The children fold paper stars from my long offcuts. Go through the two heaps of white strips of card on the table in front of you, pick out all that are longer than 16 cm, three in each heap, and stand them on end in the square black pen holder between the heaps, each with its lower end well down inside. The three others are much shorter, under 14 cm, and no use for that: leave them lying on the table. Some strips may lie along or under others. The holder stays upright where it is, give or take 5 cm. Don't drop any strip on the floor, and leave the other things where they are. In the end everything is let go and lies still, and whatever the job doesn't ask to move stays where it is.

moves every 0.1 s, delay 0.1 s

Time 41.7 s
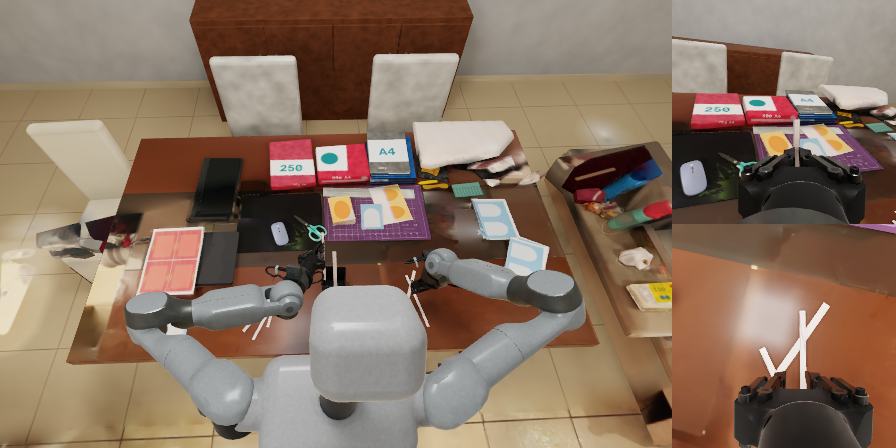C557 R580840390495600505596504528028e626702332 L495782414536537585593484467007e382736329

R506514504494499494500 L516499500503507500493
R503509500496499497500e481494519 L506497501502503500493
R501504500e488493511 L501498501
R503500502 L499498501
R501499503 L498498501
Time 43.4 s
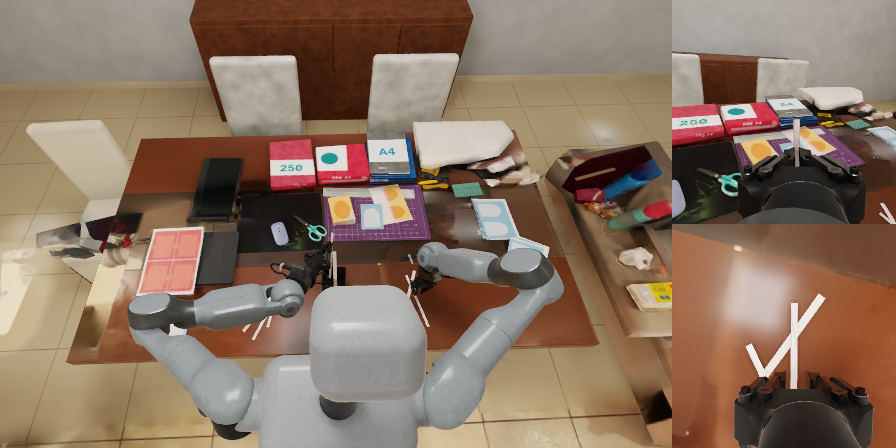C557 R582845392500600499596500529028e616699343 L499782415542533584591485461007e383740329

R499519497e484499515 L498549493
R498518497e480496517 L497561492
R502511498 L496559492e507530489
R501505499 L496548494e506527488
R500504498e487493509 L497531497
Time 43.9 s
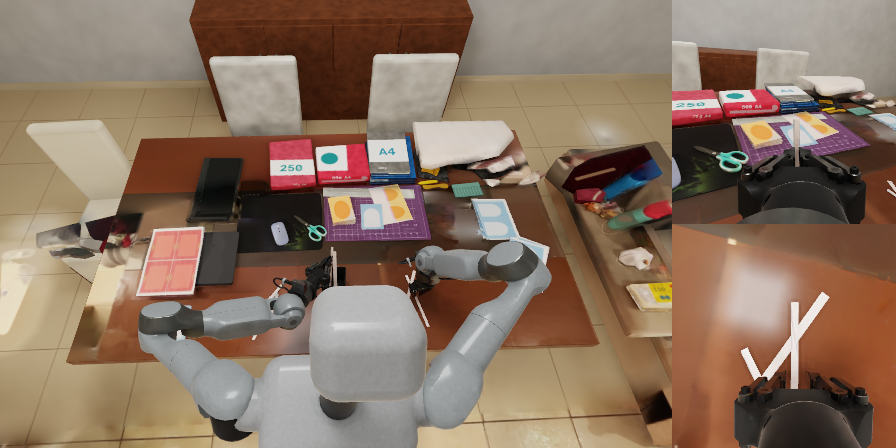C557 R581851391500600499596500529028e610699348 L498806411542534584591485461007e385748327

R499504498e483491511 L498520498
R501502500 L499510499
R501502500 L500507498
R501503499500500500490 L500502497500500501520
R500503498500500500490e486493508 L499501496500500501520
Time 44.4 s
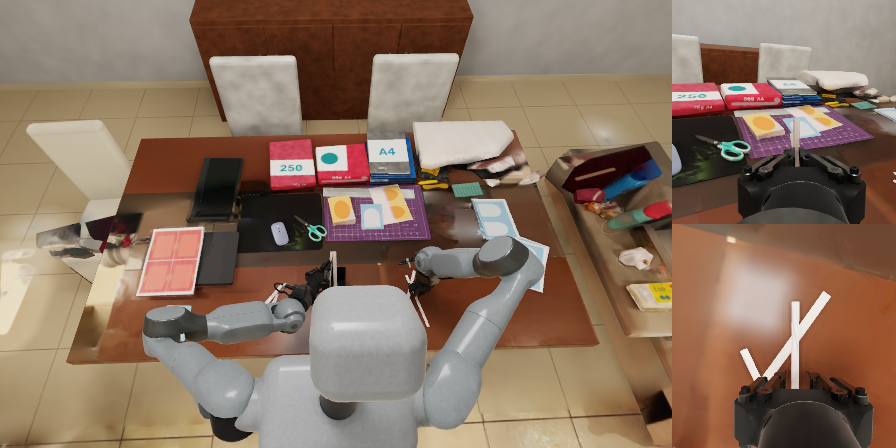C557 R581852391500600499596500529025e606697351 L497811411541534584591485462010e385750325

R500503497500500500477e482491510 L497499489494505503518
R501503497499499499481 L493498484488509507506
R500494496501499501491 L486492480485515511500
R499486497504500503493 L485491474482521514500e477462488
R496474499510501506493e520476477 L479493477483524516500e483464492
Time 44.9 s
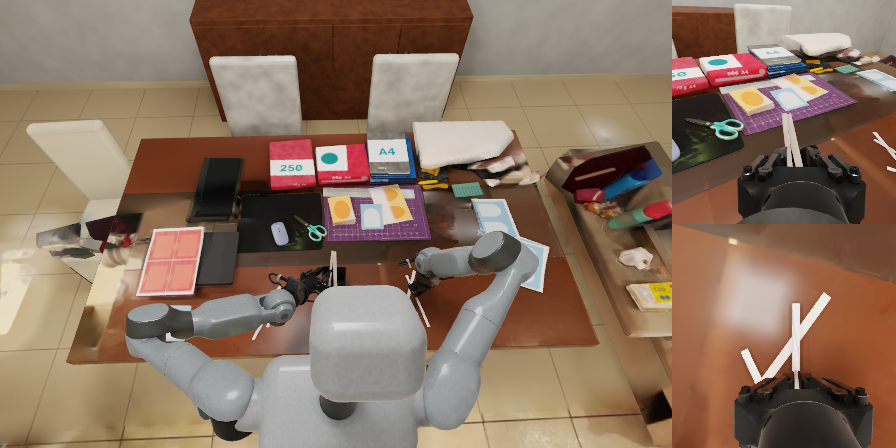C557 R581850391498600503596501529009e605692350 L493812400550561562583489445028e379739324

R492466500514501508493e529473467 L479494480485525516500
R486462498514500508493 L473501484488525518500
R480462501514501509493 L471506484489526518500
R475463503513501508493 L470510484491527518500
R474465504512500507493 L467511486494529519500e519444531
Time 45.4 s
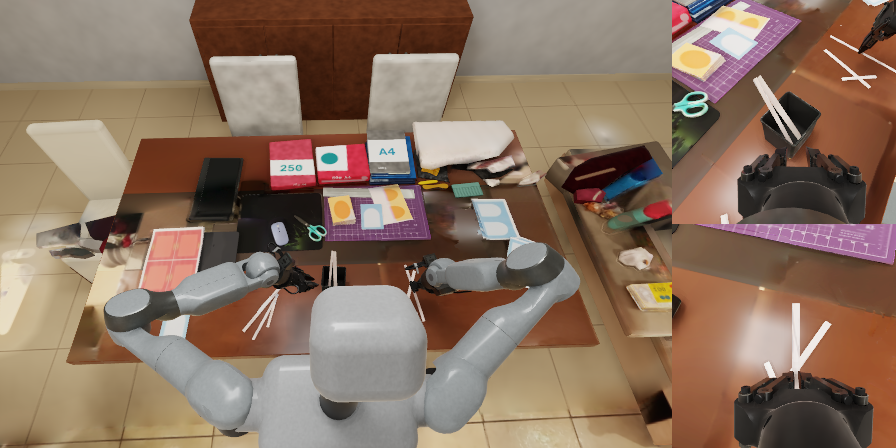C557 R573832394486595529595505529009e617683336 L482812388547586518547492412028e378720328

R470467505511500507493e519498474 L464514485496530519500e520453526
R470469505510500507493e517501478 L463514486498530517500
R465469507510500508493 L463516484500530515500
R465470508510500507493 L464516483501531514500
R463473508510499506493 L465516481502532512500e515475510
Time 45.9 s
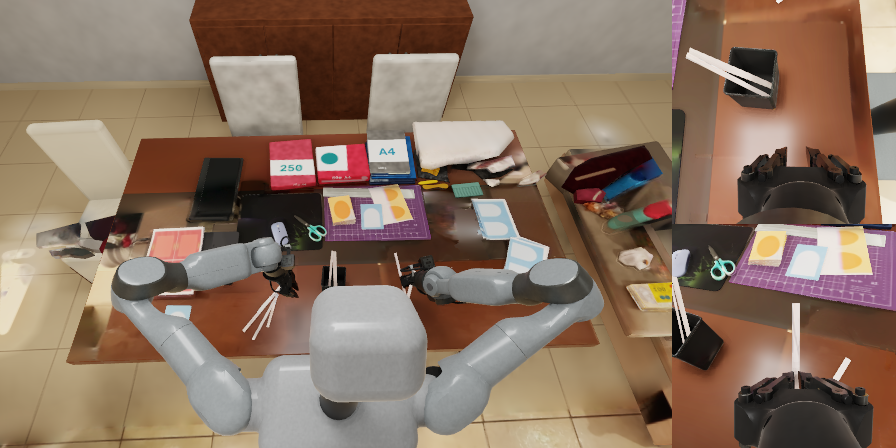C557 R559817399476585546595510531009e623681327 L465819379523597495492497400028e387701338

R463474508510499505493 L465516481503533511500e511479505
R462477506509499505493 L464516479503534509500
R460479505508499506493e499509508 L467515478503534507500
R459481505508499506493e497511512 L467515479503534506500
R459481506509499506493 L469515478503534504500
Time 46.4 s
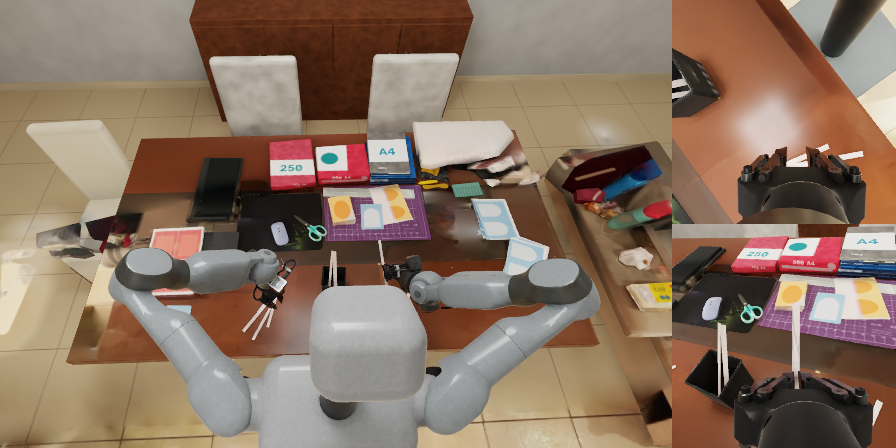C557 R541804405469573561594513532009e621683330 L448827371505600495433500425028e389693339

R458484505509498505493 L471515479503534503500e487502487
R457485504509498505493 L473515479502534503500e485505486
R456487503509498505493 L477516480501533501500
R456489503509498505493 L479517481500533501500
R455492502510498506493e479524530 L480517484500534501500
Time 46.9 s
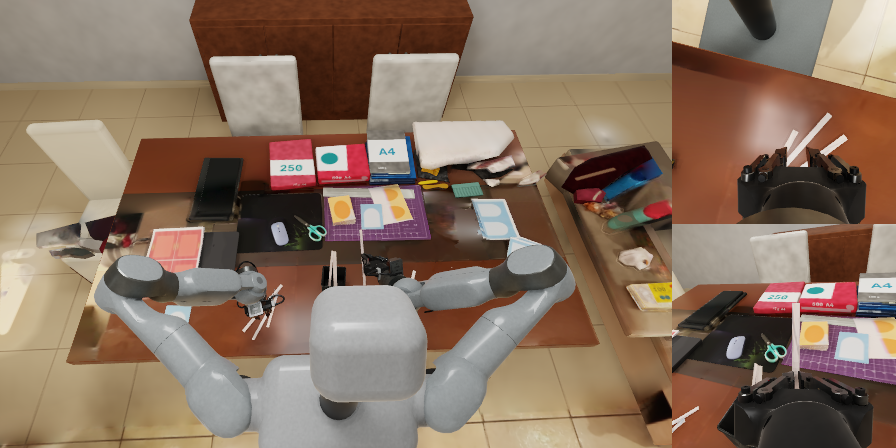C557 R521794410463556574593515535009e613689342 L435835363500600500402500482028e385693334

R454493502511498506493e479534529 L483517486500534500500e493506494
R461499499510499507493 L487517490500530501500e494509497
R466501497510499507493 L492518491499526501500
R477506495507498504493e491536513 L495514495499519500500
R483507494504498502493e504537503 L495511497499513501500
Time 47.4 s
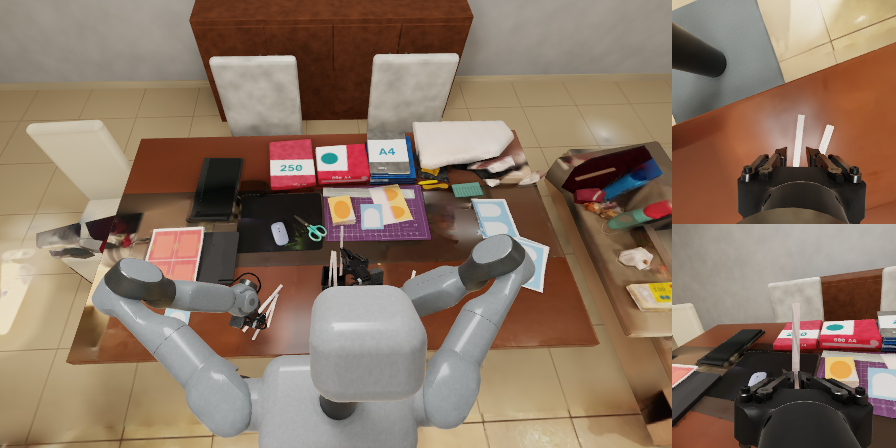C557 R503790412456536582590517541009e604701353 L431842359500600501406500534028e384695334

R497505498 L496506499500507501500
R499504498 L497503498
L497501498
L498501499
L499501499
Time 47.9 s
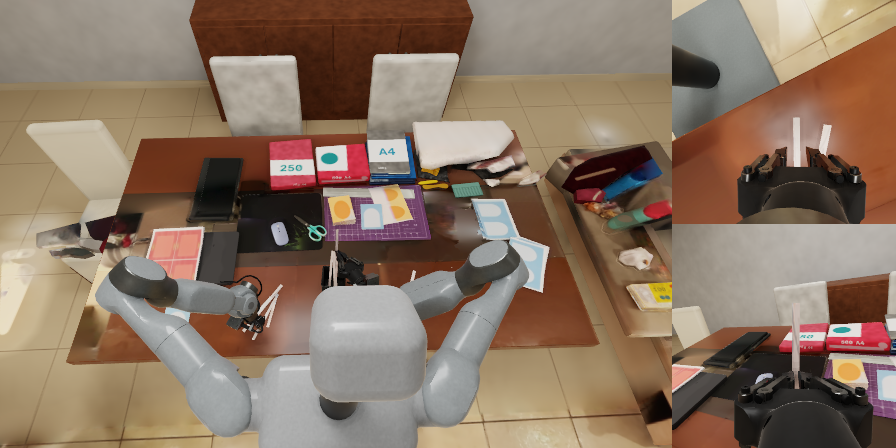C557 R502792411456534583590518540009e604711354 L430844358500600501408499540028e385696336

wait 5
R500512499 L499507500
R501524497 L499514499500499500500
R501545493e502546498 L499516499
R501559490e503560494 L501514501
R506558491 L501509502
R504548492 L501504502
